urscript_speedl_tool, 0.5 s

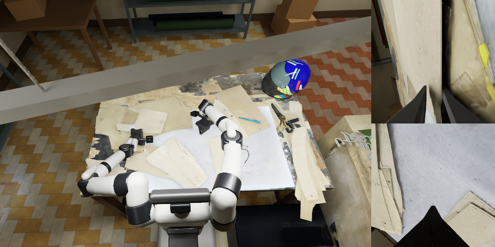R 71 1113 649, -25 94 -23, 70 34 63, 0. L -313 1165 699, 15 56 82, -9 83 -55, 17. Camera 1204, -2 84 54, 100 2 0

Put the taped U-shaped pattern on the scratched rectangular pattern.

speedl(in_tool([0.000, 0.000, 0.000, 0.00, 0.00, 0.00]), a=5) # right
rq_move(255) # right
speedl(in_tool([0.004, 0.012, -0.047, -0.01, 0.01, -0.01]), a=5) # left
rq_move(192) # left
